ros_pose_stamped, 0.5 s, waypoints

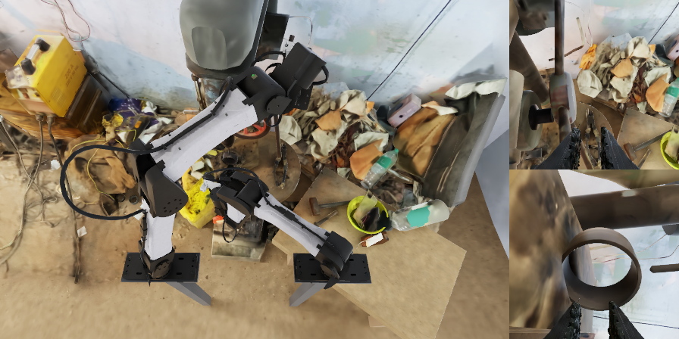R 413 76 351, 99 -10 -6, 4 -14 99, 20. L 372 -114 827, 79 -22 -58, -27 -96 -1, 16. Camera -169 -23 1338, 51 0 -86, 1 -100 0
right_pose: {position: {x: 0.4135, y: 0.0759, z: 0.3515}, orientation: {x: 0.570, y: 0.451, z: 0.493, w: 0.478}}
right_gripper: {position: 0.0201}
left_pose: {position: {x: 0.3715, y: -0.1144, z: 0.8273}, orientation: {x: 0.879, y: -0.124, z: 0.456, w: 0.059}}
left_gripper: {position: 0.0162}

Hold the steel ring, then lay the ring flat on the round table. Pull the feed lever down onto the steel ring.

right_pose: {position: {x: 0.4222, y: 0.0664, z: 0.3736}, orientation: {x: 0.664, y: 0.272, z: 0.612, w: 0.332}}
right_gripper: {position: 0.0211}
left_pose: {position: {x: 0.3713, y: -0.1145, z: 0.8272}, orientation: {x: 0.879, y: -0.124, z: 0.456, w: 0.059}}
left_gripper: {position: 0.0156}
